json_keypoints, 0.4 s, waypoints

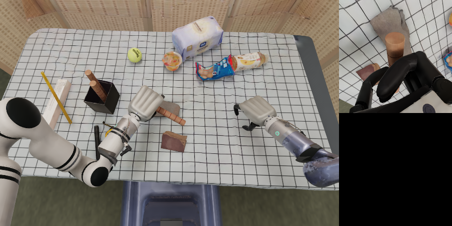R 369 -262 86, -10 26 -96, 93 37 0, 45, tips -9 87 125, -20 125 145, -22 77 84, -37 81 73, -51 82 59. L 400 61 124, 17 -30 -94, 83 -48 30, 21, tips -4 93 120, 16 114 145, 16 79 82, 31 83 70, 47 86 60. Camera 142 7 739, 36 1 -93, 1 -100 -1
{"right": {"points": [381.0, -292.9, 201.1, 339.0, -274.0, 85.6, 399.3, -250.0, 85.9], "thumb": [-8.6, 86.7, 125.5], "index": [-20.2, 125.5, 145.3], "middle": [-21.6, 76.9, 84.5], "ring": [-37.2, 81.5, 73.1], "little": [-51.0, 81.7, 58.8]}, "left": {"points": [379.7, 96.8, 236.9, 417.3, 51.2, 130.4, 383.1, 70.9, 117.9], "thumb": [-4.0, 92.6, 120.1], "index": [16.2, 114.4, 144.6], "middle": [16.0, 79.3, 81.7], "ring": [31.4, 83.4, 70.3], "little": [47.1, 86.4, 59.8]}}

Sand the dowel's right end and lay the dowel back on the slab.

{"right": {"points": [380.4, -294.6, 201.0, 336.2, -275.4, 85.7, 401.1, -249.5, 86.3], "thumb": [-8.3, 87.8, 124.1], "index": [-20.2, 124.6, 145.1]}, "left": {"points": [344.4, 76.8, 254.1, 385.3, 44.1, 145.7, 372.3, 57.6, 138.6], "index": [16.2, 114.3, 144.5]}}
